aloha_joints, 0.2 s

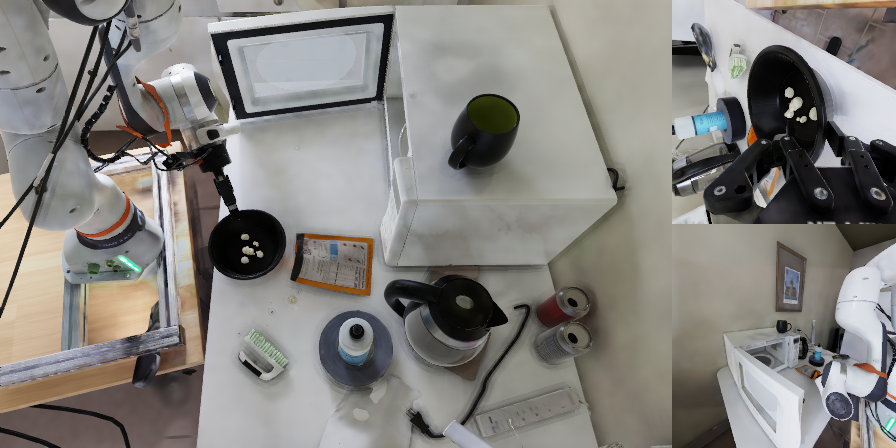R joints 11 16 27 -161 -63 118 88, 239 17 62, 15 -79 -60, -12 59 -80, 40. Camera 357 -515 960, 11 45 -89, 97 -24 0
[0.199, 0.277, 0.472, -2.807, -1.102, 2.054, 1.532, 0.45]

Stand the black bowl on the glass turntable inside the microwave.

[0.196, 0.317, 0.454, -2.797, -1.146, 2.077, 1.573, 0.00]
